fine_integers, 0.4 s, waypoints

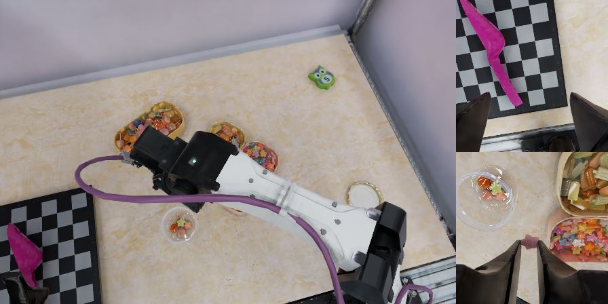R 306 24 132, 19 19 -96, 70 -71 -1, 17. L 200 349 197, 62 -11 -78, -16 -99 1, 85. Camera 152 0 740, 36 -10 -93, -24 -97 1
30593,2444,13205,-27853,-11373,-3821,1677,19999,34927,19676,28986,-2309,10157,8500

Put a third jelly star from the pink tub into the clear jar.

27732,8532,10269,-26331,-13582,-4216,276,19987,34903,19647,28974,-2295,10141,8574
